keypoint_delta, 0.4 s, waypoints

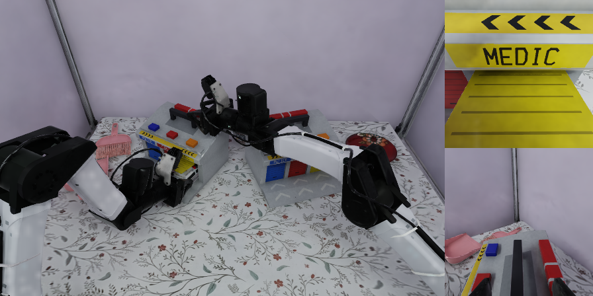R -74 456 711, -82 11 56, 56 -1 83, 51. L -121 620 602, 51 39 76, 83 0 -55, 44. Camera 657, -1 64 77, 100 1 0

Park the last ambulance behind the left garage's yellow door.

R489524502503508503498512496 L507498506514497492491497508
